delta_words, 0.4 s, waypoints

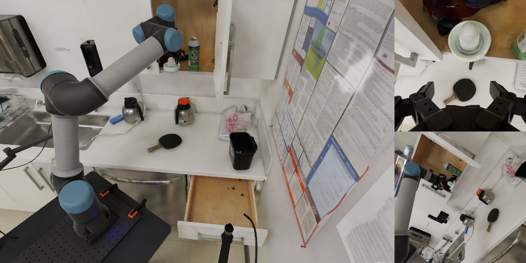R -159 427 1084, -11 89 44, 99 10 5, 85. Camera 1001, 0 64 77, 100 0 0

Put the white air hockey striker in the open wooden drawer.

R right 6 up 12 away 65 tipaway 6 ccw 14 tipright 4
